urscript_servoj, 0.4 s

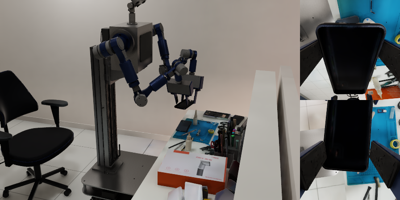R joints -68 92 62 -104 31 107 -40, 401 -34 187, 4 42 -91, 99 -12 -1, 61. L joints -110 -109 137 -97 -13 116 -134, 420 71 164, -4 -20 -98, 98 -21 0, 79. Torso joints 646. Base. Camera 801 -1847 876, -30 89 -34, 95 32 0
servoj([-1.1785, 1.6097, 1.0739, -1.8185, 0.5345, 1.8691, -0.7066]) # right
rq_move(74) # right
servoj([-1.9139, -1.9041, 2.3921, -1.6918, -0.2198, 2.0227, -2.3453]) # left
rq_move(20) # left
set_torso([0.646])
set_base([0.000, 0.000, 0.0000])

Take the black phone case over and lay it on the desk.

servoj([-1.2843, 1.4877, 1.2704, -1.8798, 0.8220, 1.7594, -0.9026]) # right
rq_move(82) # right
rq_move(46) # left
set_base([0.000, 0.000, -0.0003])
